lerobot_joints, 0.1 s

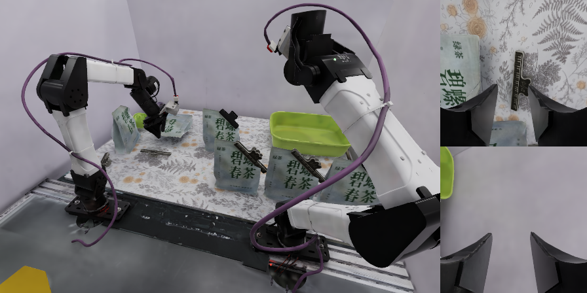R joints 29 44 71 -36 55 -61, 219 -360 436, 89 -45 -8, -10 -36 93, 48. L joints -9 97 76 -57 26 77, 333 214 116, 12 -45 -88, -99 -7 -10, 42. Camera -365 -186 576, 80 17 -57, 20 -98 -1
{"right_j1.pos": 28.8, "right_j2.pos": 44.4, "right_j3.pos": 71.3, "right_j4.pos": -35.7, "right_j5.pos": 55.4, "right_j6.pos": -60.8, "right_grip.pos": 51, "left_j1.pos": -8.6, "left_j2.pos": 96.7, "left_j3.pos": 75.7, "left_j4.pos": -57.2, "left_j5.pos": 25.7, "left_j6.pos": 76.7, "left_grip.pos": 45}

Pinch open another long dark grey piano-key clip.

{"right_j1.pos": 28.8, "right_j2.pos": 44.4, "right_j3.pos": 71.3, "right_j4.pos": -35.7, "right_j5.pos": 55.4, "right_j6.pos": -60.8, "right_grip.pos": 51, "left_j1.pos": 1.3, "left_j2.pos": 103.4, "left_j3.pos": 80.4, "left_j4.pos": -66.3, "left_j5.pos": 16.0, "left_j6.pos": 93.7, "left_grip.pos": 45}
